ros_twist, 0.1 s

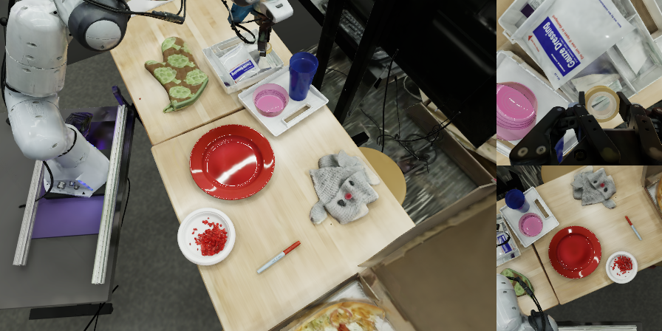R 615 326 94, -2 -1 -100, 27 96 -2, 46. Camera 504 -529 915, 3 45 -89, 100 -7 -1

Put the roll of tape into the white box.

twist: {linear: {x: 0.003, y: 0.000, z: -0.067}, angular: {x: 0.00, y: 0.00, z: 0.00}}
gripper: {position: 0.006}
